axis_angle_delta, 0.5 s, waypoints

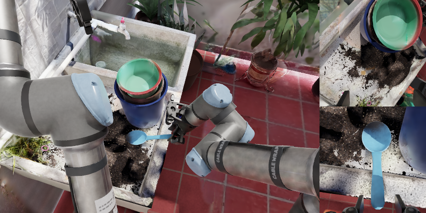R 424 -32 75, 9 41 -91, 98 -18 2, 48. L 642 233 416, -29 -8 -95, -87 -41 29, 88. Camera 1 42 884, 57 -4 -82, -7 -100 0

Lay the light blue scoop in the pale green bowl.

right position: 0.1 0.6 -1.3; rotation: -0.32 0.63 -0.71 0.2; gripper: 0.8
left position: 0.0 0.0 0.1; rotation: 0.39 -0.91 -0.12 0.1; gripper: 8.8
